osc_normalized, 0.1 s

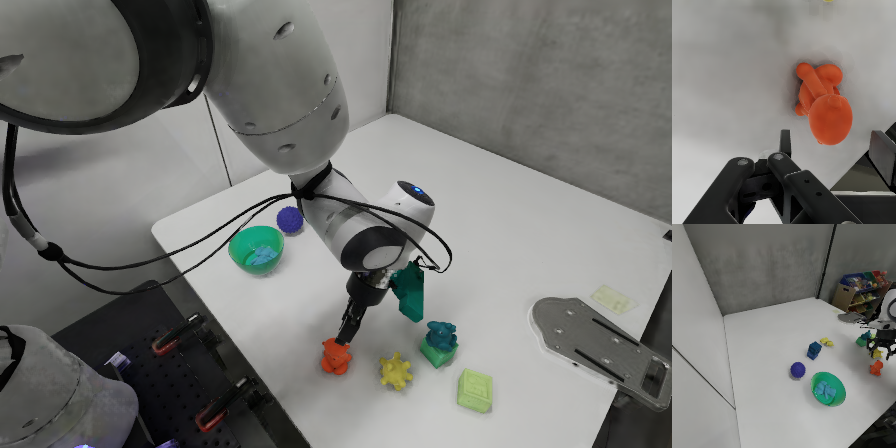R 425 -137 102, -34 13 -93, -83 -50 24, 61. Camera 169 -393 737, 50 54 -68, 72 -70 -2

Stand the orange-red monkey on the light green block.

[0.000, 0.000, 0.000, 0.000, 0.000, 0.000, -0.40]
